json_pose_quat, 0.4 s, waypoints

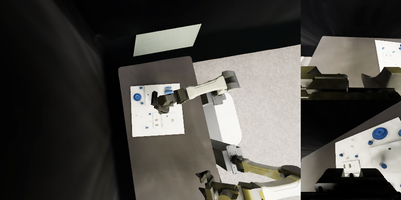R 452 -176 105, 61 20 -76, -26 -86 -44, 9. L 332 244 223, 74 -2 -67, -1 -100 2, 73. Camera 520 -124 1058, -2 -16 -99, -98 20 -1
{"right": {"position": [0.452, -0.176, 0.105], "rotation": [0.175, -0.918, 0.196, -0.297], "gripper": 0.009}, "left": {"position": [0.332, 0.244, 0.223], "rotation": [0.011, 0.914, 0.001, 0.406], "gripper": 0.073}}

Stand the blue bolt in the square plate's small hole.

{"right": {"position": [0.421, -0.149, 0.095], "rotation": [0.079, -0.902, -0.055, -0.422], "gripper": 0.000}, "left": {"rotation": [0.012, 0.914, 0.001, 0.405]}}
